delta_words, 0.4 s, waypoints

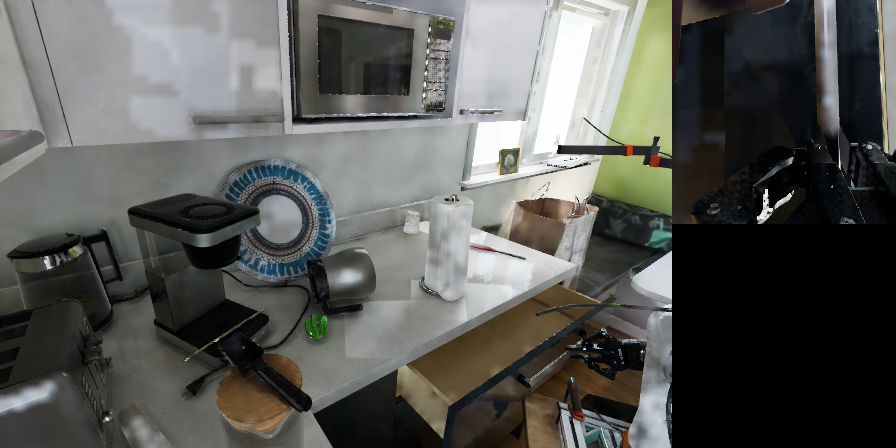R 651 647 712, -79 36 50, -19 -91 36, 16. Camera 568, 0 36 93, 100 0 0

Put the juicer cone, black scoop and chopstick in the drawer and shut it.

R right 13 near 20 ccw 1 tipright 1 close 16
